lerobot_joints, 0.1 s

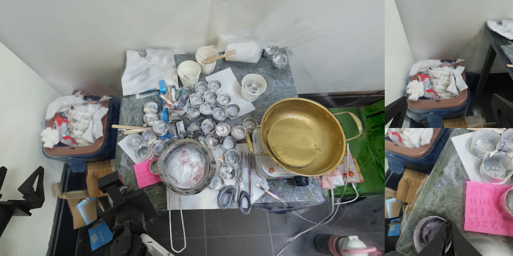R joints 0 -29 45 120 -49 -48 -41, 421 9 31, 61 31 -73, 44 -90 -1, 6. L joints -30 3 3 -127 4 25 0, 453 250 100, 95 1 -32, 1 -100 -1, 89. Camera 366 -172 600, 37 5 -93, 3 -100 -4
{"right_j1.pos": -0.1, "right_j2.pos": -28.9, "right_j3.pos": 45.1, "right_j4.pos": 120.3, "right_j5.pos": -49.3, "right_j6.pos": -48.5, "right_j7.pos": -40.6, "right_grip.pos": 7, "left_j1.pos": -30.4, "left_j2.pos": 3.4, "left_j3.pos": 2.9, "left_j4.pos": -126.6, "left_j5.pos": 4.0, "left_j6.pos": 25.3, "left_j7.pos": -0.1, "left_grip.pos": 99}

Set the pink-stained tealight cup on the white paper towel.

{"right_j1.pos": -0.4, "right_j2.pos": -29.2, "right_j3.pos": 45.3, "right_j4.pos": 119.8, "right_j5.pos": -49.1, "right_j6.pos": -48.2, "right_j7.pos": -40.5, "right_grip.pos": 22, "left_j1.pos": -30.4, "left_j2.pos": 3.4, "left_j3.pos": 2.9, "left_j4.pos": -126.6, "left_j5.pos": 4.0, "left_j6.pos": 25.3, "left_j7.pos": -0.1, "left_grip.pos": 99}
